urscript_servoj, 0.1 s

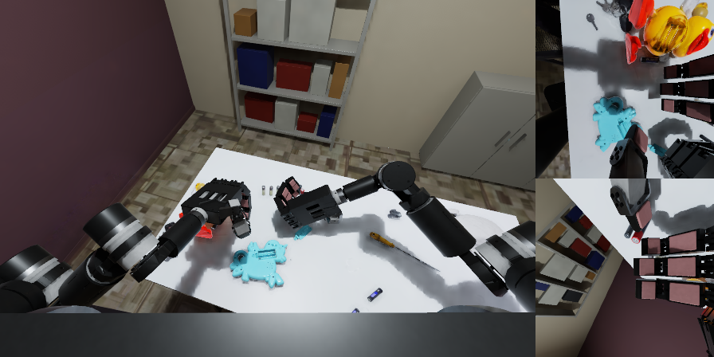R joints 148 -76 -136 -73 -82 -74 38, 597 -105 62, 27 15 -95, 26 94 22, 15, tips -22 93 158, -29 115 144, -39 126 113, -37 144 87. L joints 42 82 137 113 -4 -82 133, 444 82 110, 7 -90 -43, -66 -36 66, 76, tips -26 -97 158, -9 -176 184, -16 -198 159, -12 -215 128. Torso joints 13. Base. Camera 111 2 738, 64 0 -77, 0 -100 0
servoj([2.5767, -1.3294, -2.3730, -1.2785, -1.4255, -1.2923, 0.6620]) # right
rq_move(222) # right
set_thumb([-0.022, 0.093, 0.158]) # right
set_index([-0.029, 0.115, 0.144]) # right
set_middle([-0.039, 0.126, 0.113]) # right
set_ring([-0.037, 0.144, 0.087]) # right
servoj([0.7364, 1.4395, 2.3968, 1.9731, -0.0765, -1.4393, 2.3207]) # left
rq_move(96) # left
set_thumb([-0.026, -0.097, 0.158]) # left
set_index([-0.009, -0.176, 0.184]) # left
set_middle([-0.016, -0.198, 0.159]) # left
set_ring([-0.012, -0.215, 0.128]) # left
set_torso([0.013])
set_base([0.000, 0.000, 0.0000])

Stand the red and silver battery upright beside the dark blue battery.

servoj([2.5929, -1.3519, -2.4091, -1.2277, -1.4451, -1.2836, 0.5882]) # right
rq_move(224) # right
set_index([-0.029, 0.115, 0.145]) # right
set_ring([-0.037, 0.145, 0.088]) # right
set_middle([-0.015, -0.199, 0.159]) # left
set_ring([-0.011, -0.215, 0.128]) # left
set_base([0.000, 0.000, 0.0002])
